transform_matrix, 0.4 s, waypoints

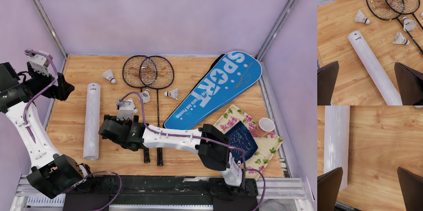R 205 188 137, 68 34 -64, 17 -93 -32, 87. L 308 377 332, 82 -37 -44, -41 -91 1, 87. Camera -162 14 982, 50 0 -86, 1 -100 1
right matrix: 0.709 0.167 0.685 0.205 -0.112 -0.932 0.343 0.188 0.696 -0.320 -0.643 0.137; gripper: 0.087
left matrix: 0.404 -0.411 0.817 0.308 -0.170 -0.911 -0.375 0.377 0.899 0.013 -0.438 0.332; gripper: 0.087

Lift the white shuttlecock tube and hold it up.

right matrix: 0.746 0.125 0.654 0.187 -0.247 -0.860 0.446 0.259 0.618 -0.494 -0.611 0.118
left matrix: 0.403 -0.413 0.817 0.308 -0.169 -0.911 -0.377 0.376 0.899 0.014 -0.437 0.332
